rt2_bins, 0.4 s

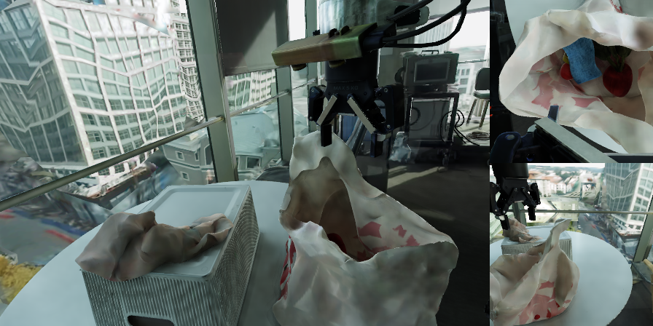R 416 64 326, 0 -1 -100, 100 -1 0, 89. Camera 168 424 470, 80 -50 -34, -56 -82 -11

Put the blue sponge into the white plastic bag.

0 128 128 128 128 128 128 1
